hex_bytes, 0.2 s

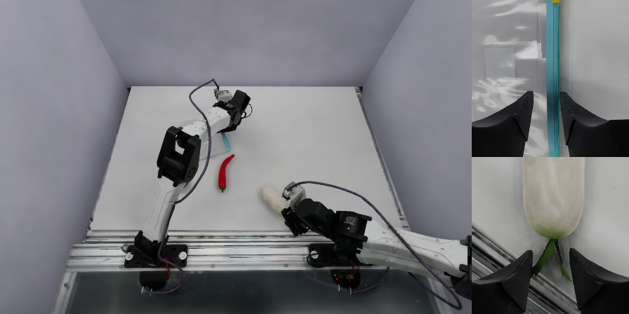R 192 823 235, -42 75 50, 76 0 65, 45. L -66 818 620, -33 74 58, 93 16 32, 33. Camera 856, 0 86 50, 100 0 0

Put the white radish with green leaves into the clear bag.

7EF8048078008008008487FF7FF7FB800800800A60
